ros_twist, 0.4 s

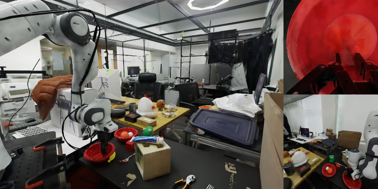R 424 158 18, -3 -1 -100, 41 91 -2, 30. Camera 205 -571 519, 55 82 -19, 83 -56 -2

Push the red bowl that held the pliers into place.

twist: {linear: {x: -0.091, y: 0.043, z: 0.003}, angular: {x: 0.22, y: 0.46, z: -0.01}}
gripper: {position: 0.031}
